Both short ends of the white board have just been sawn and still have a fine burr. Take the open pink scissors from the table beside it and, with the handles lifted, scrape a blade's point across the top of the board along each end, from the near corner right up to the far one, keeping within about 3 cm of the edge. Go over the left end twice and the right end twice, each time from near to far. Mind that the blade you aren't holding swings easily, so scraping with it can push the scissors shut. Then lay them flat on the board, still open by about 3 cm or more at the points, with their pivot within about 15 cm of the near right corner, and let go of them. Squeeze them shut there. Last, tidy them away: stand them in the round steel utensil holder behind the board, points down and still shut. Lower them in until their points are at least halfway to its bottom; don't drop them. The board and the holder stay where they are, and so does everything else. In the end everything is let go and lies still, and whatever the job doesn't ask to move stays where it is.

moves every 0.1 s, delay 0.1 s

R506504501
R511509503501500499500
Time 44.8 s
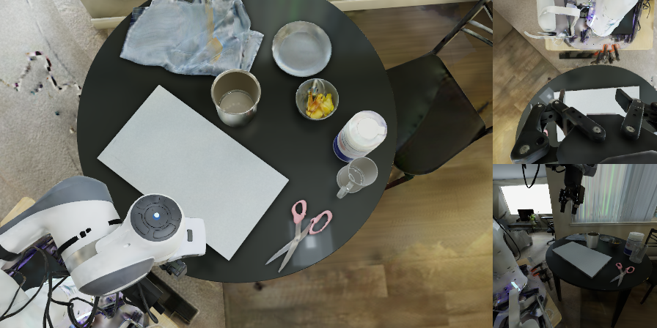C579 R459731243479596482424496564087e369663198

R527520506502501498500
R542531509504501496500
R557543512505501496494
R566552514506501495494
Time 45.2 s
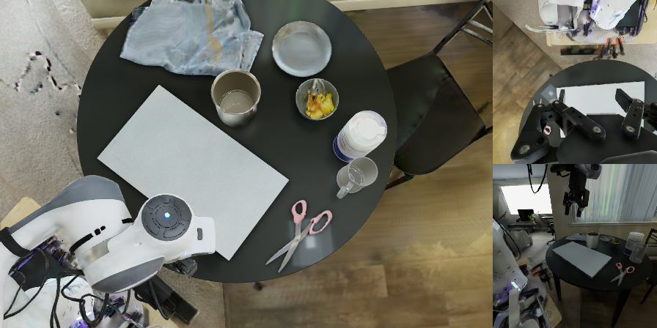C579 R466736245482597484424497565087e373663201

R571557517506502495492
R574558517506502495500
R576556518506502495494
R578554517506502495500
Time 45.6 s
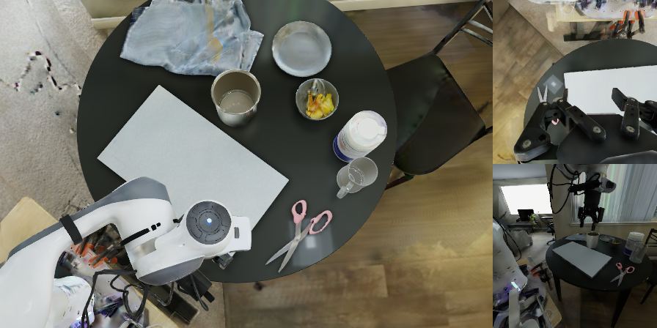C579 R485753249488599490425498566077e385663210

R580553517506502494495
R581553517506501494500
R581553517505501494495
R582554517505501494500
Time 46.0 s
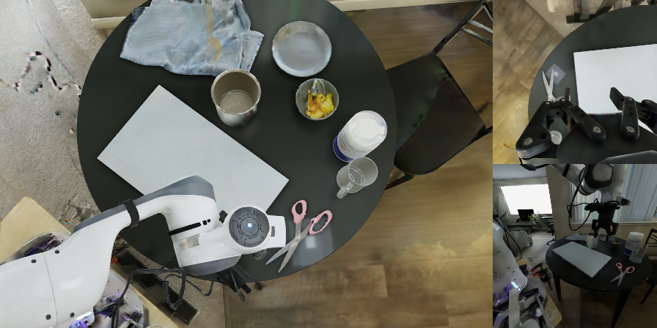C579 R506769254494600497427498568072e400667223

R583554517505501493494
R584555518505501493500
R583555518505501493494
R583556520506501493500
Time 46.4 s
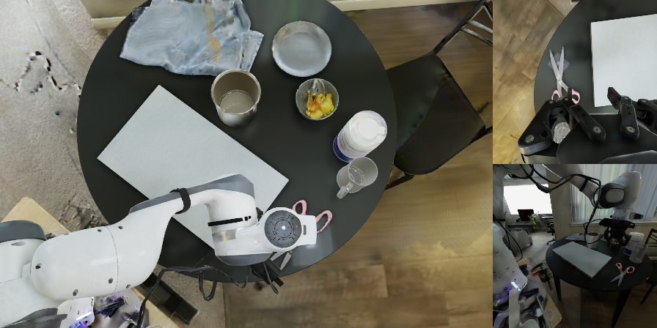C579 R528785258501600502428499570065e417678233

R581556520506501493495
R580555519505501494500
R573553518504500495500
R567552517504500496500
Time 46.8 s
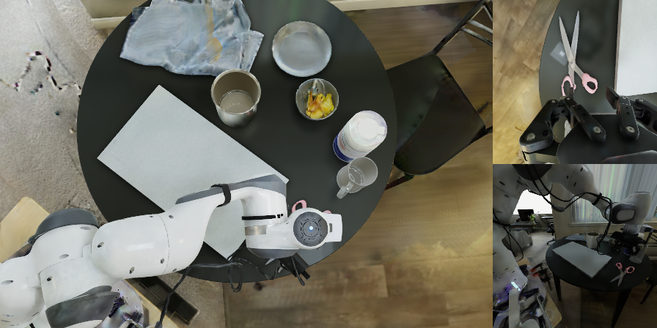C579 R548801263507600506430500572060e433694239

R557546515504500497500
R548541513503499498500
R536530511
R527521510
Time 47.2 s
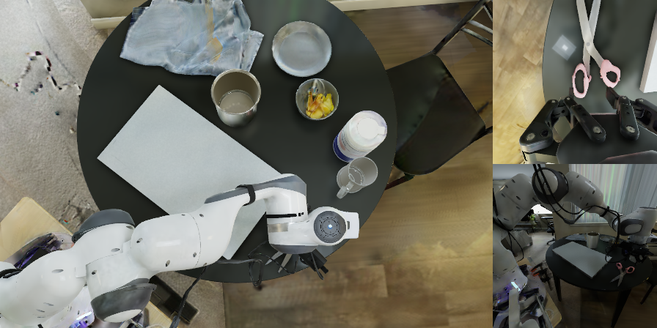C579 R562815265510599507430502572060e444711240

R517510508
R511503506
R506499505
R503498504
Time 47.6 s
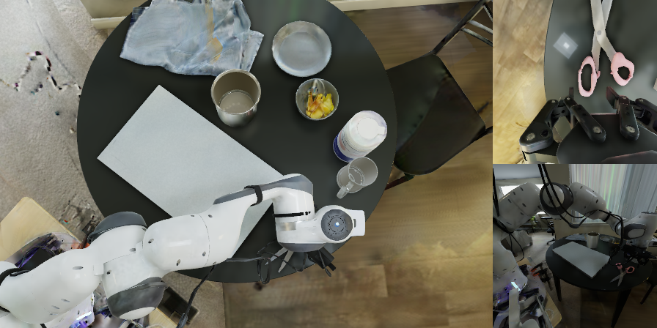C579 R567819267510599507429503570060e448720240

R501499503502502501500
R500500503502502501500
R500501502
hold
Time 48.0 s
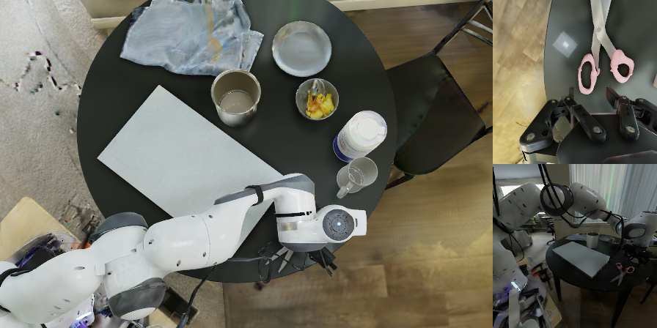C579 R568818267510599508430502571060e448721239

hold
hold
hold
hold
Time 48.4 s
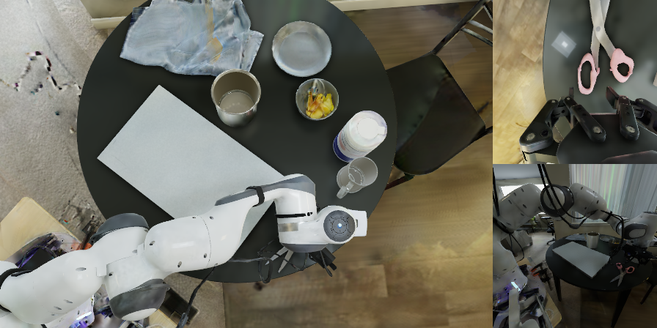C579 R568819268510599509430501572060e448721239

hold
R499503500
R499505499
R498512499
R498519498500499501500
R498524498
R500528498
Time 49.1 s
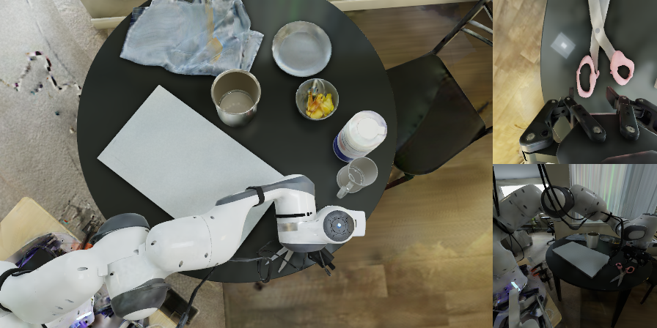C579 R567822268508599509430500572060e449723239

R502524498
R504520499499499498500
R505513500
R506508500
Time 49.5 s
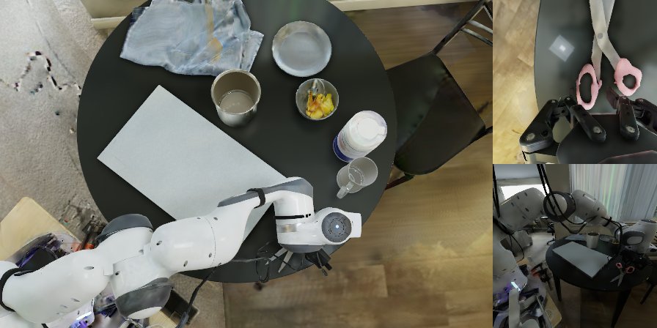C579 R566829267506599508430499572060e450726239

R506504500
R506501500
R505500500
R505500499
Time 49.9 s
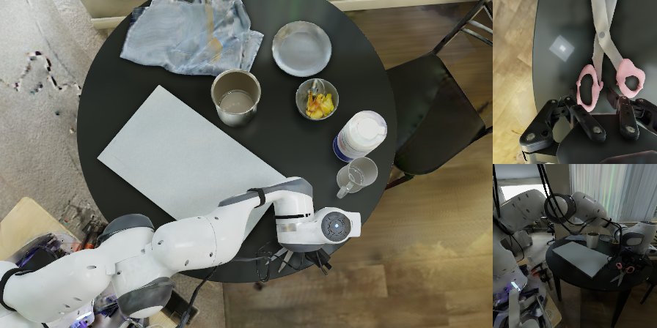C579 R566831267507599508430499572060e450727239

R505501499500499498460
R503501499500499498460
R502501499500499499460
R501501499500499499460
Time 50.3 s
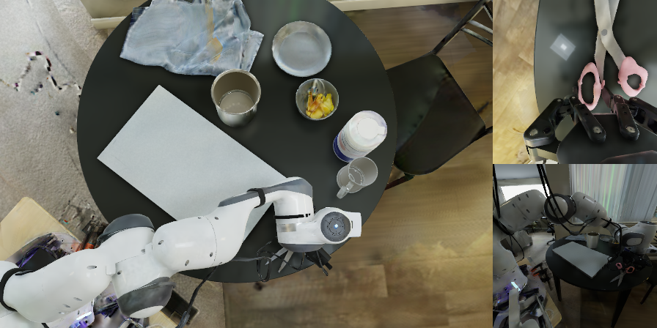C579 R567831267508599508430500572043e450728239

R500501499500499500461
R499501499500499500461
R499501499500499500461
hold
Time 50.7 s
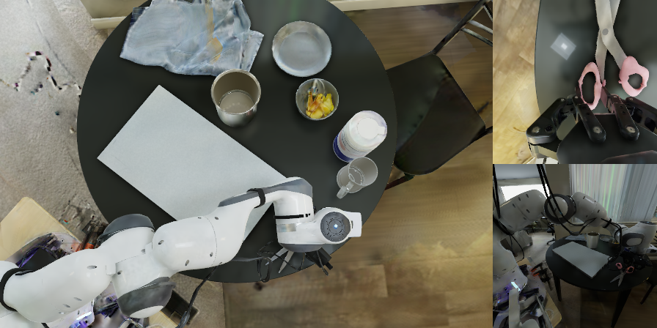C579 R567831267509599508430500571039e450728239

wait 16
R499497500
R499493499
R499482499
R499472499499500501490
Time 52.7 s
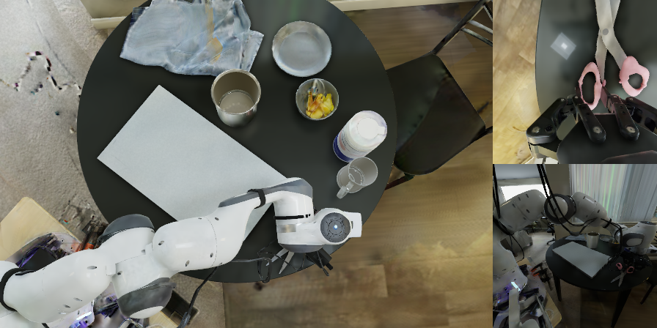C579 R567831267509599508430500571039e450727239

R493460502499498501490
R487449506499497501490
R471446512499494500490
R456447519499492500490
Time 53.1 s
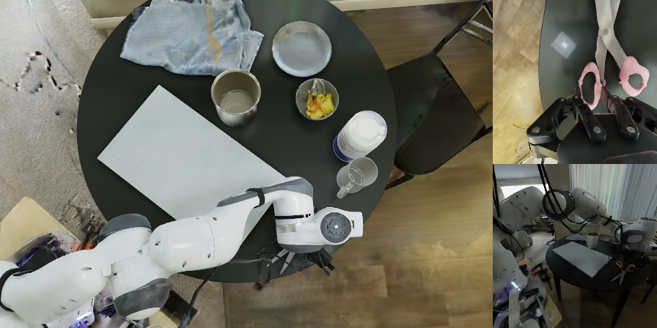C579 R567825268510599509428501570039e448722239

R440454525500489499490
R429460529501487498490
R418467531502486497490
R412471532503485497490
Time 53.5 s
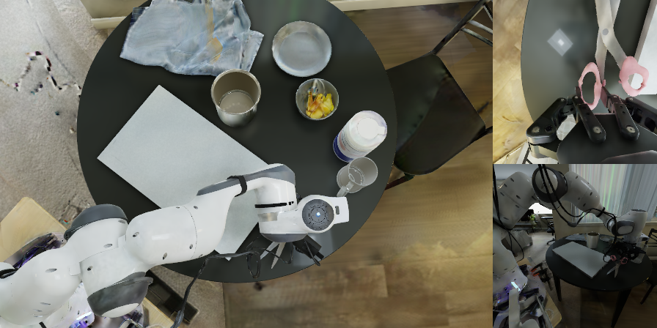C579 R553816276510599511421501561039e440706243

R408474532503484496490
R408474532504484496490
R410473531504484496490
R413472531505484496490
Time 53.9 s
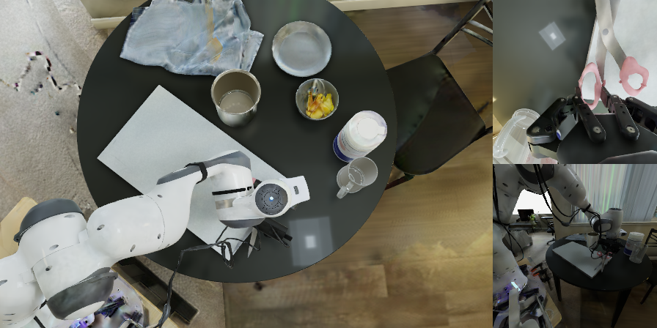C579 R528813289511598515412502547039e426689243

R416472532506484495490
R419472533507484495490
R421473534507485496490
R423473535507485496490
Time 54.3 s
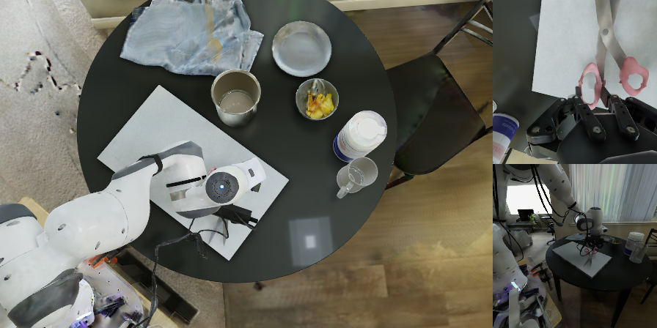C579 R501811300510597521405504530039e414678241

R426473536507486496490
R427473538508486496490
R428473539508486497490
R429473541508486497490
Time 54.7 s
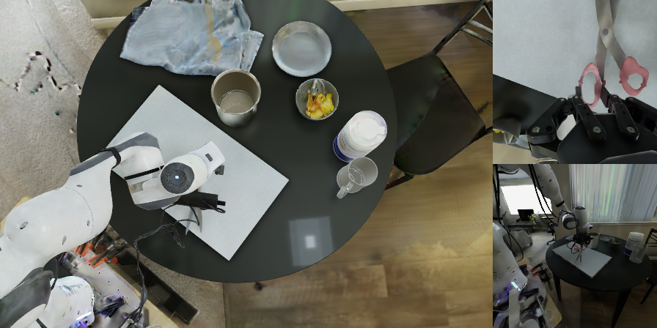C579 R475808311508596528401505513039e403672238

R430473542508486498490
R430473544509486498490
R430473545509486498490
R430474547509486498490
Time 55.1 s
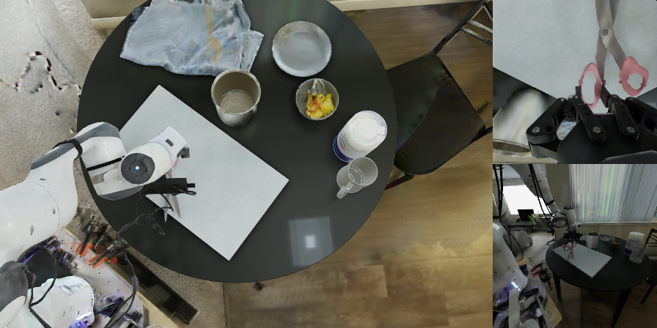C579 R450806322504594534400506496039e394669237

R430474549509486499490
R429474551509486500490
R429474552509486501490
R429474553510486501490
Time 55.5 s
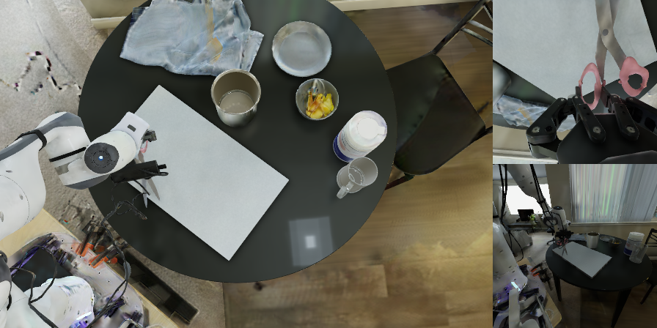C579 R426804332499592540402508480039e387667237

R428474555510486502490
R426473558510486502490
R428474560510486503490
R429476562510487504490
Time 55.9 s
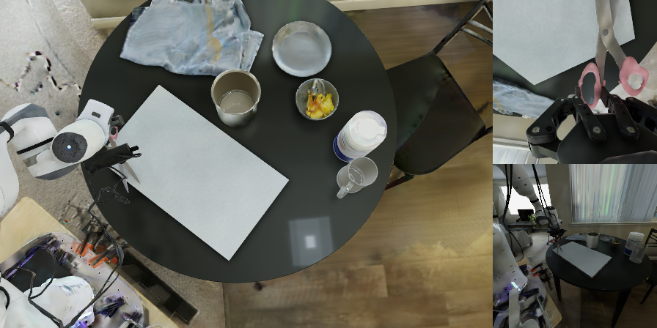C579 R402801341493590543407510464039e382667238

R436482561509489505490
R442488560508490505490
R452494556508492506490
R460496552507494506490
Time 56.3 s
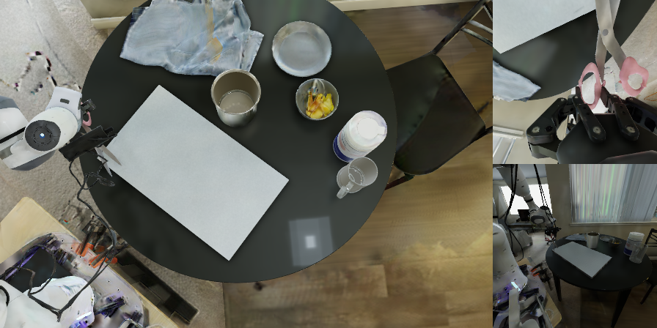C579 R382799350486588546414512451039e380668241

R472496546506497506490
R480493543505498505490
R488490538505500505490
R493487534505501505490
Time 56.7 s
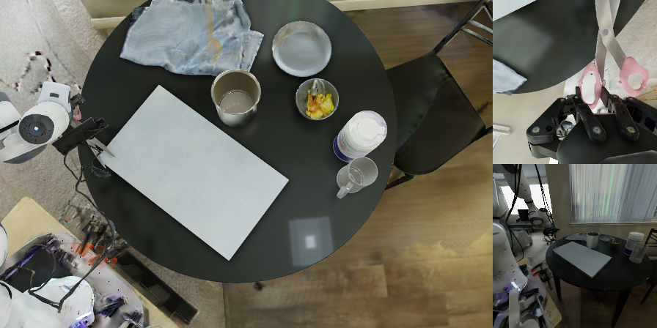C579 R374802355482587547417512446039e382671247

R496485532505502505490
R497484530504503505490
R497483530504503505490
R497484529504503505490
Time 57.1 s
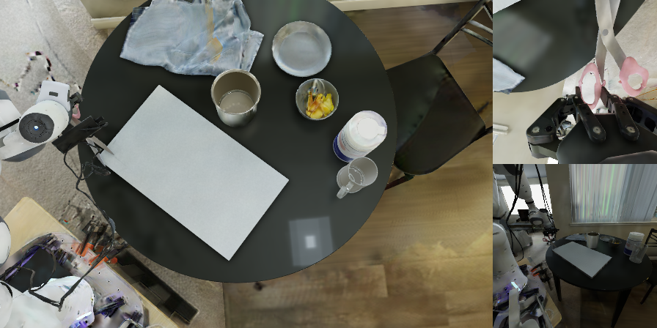C579 R373803356481586547417512445039e383672248

R497485527504503505490
R498488521503502504490
R498492514502501503490
R498495507
